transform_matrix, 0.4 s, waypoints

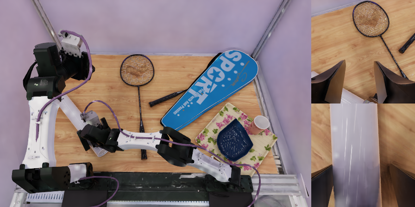R 201 307 28, 51 58 -64, 63 -75 -18, 86. L 359 277 361, 85 -30 -44, -33 -94 0, 44. Camera -162 14 982, 50 0 -86, 1 -100 1
right matrix: 0.583 0.632 0.510 0.201 0.311 -0.754 0.578 0.307 0.750 -0.178 -0.636 0.028; gripper: 0.086
left matrix: 0.415 -0.333 0.847 0.359 -0.145 -0.943 -0.299 0.277 0.898 0.001 -0.440 0.361; gripper: 0.044

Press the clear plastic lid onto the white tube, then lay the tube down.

right matrix: 0.565 0.617 0.548 0.206 0.293 -0.771 0.565 0.307 0.771 -0.159 -0.617 0.033; gripper: 0.087
left matrix: 0.415 -0.333 0.847 0.359 -0.146 -0.943 -0.300 0.276 0.898 0.001 -0.440 0.361; gripper: 0.043
